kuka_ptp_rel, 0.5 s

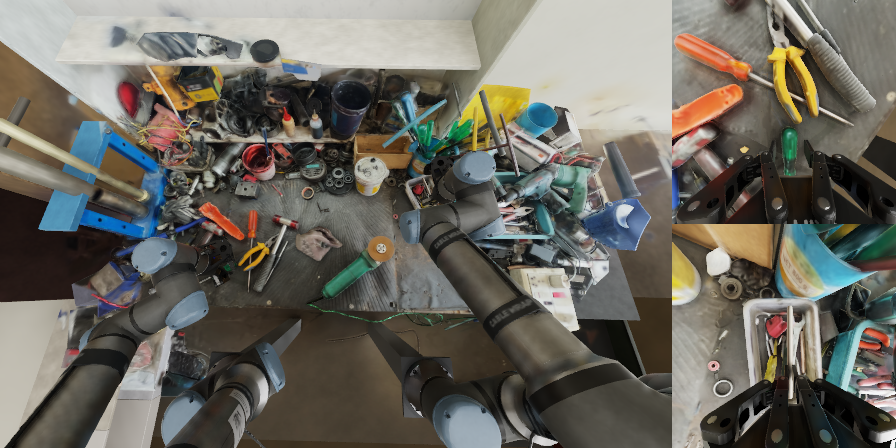R joints -78 -109 -111 -45 81 -7, 592 -361 62, 13 -14 -98, 30 -94 18, 8. L joints -58 -85 -142 -43 90 93, 349 366 29, 0 0 -100, -87 -49 0, 47. Camera 290 -16 786, 28 1 -96, 2 -100 0

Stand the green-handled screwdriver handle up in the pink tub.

R: PTP_REL {A1 -0.01, A2 0.01, A3 -0.09, A4 0.20, A5 0.00, A6 -0.05}
R: GRIP(20.1)
L: PTP_REL {A1 -0.03, A2 -0.40, A3 -0.21, A4 0.61, A5 0.01, A6 0.08}
L: GRIP(43.9)
